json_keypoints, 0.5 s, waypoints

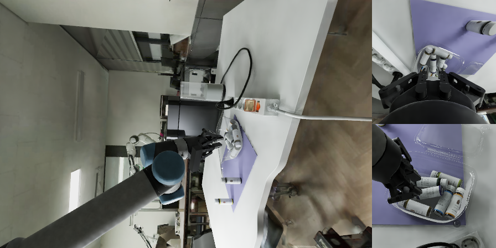R 559 -108 88, 41 5 -91, -2 100 5, 26. Camera -27 -500 283, 87 48 -9, -6 -8 -99
{"arm": {"points": [509.6, -114.0, 197.6, 559.3, -130.9, 87.3, 558.6, -85.1, 89.5]}}

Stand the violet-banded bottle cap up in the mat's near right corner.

{"arm": {"points": [504.4, -113.2, 141.8, 571.9, -128.0, 41.0, 571.0, -82.3, 44.1]}}
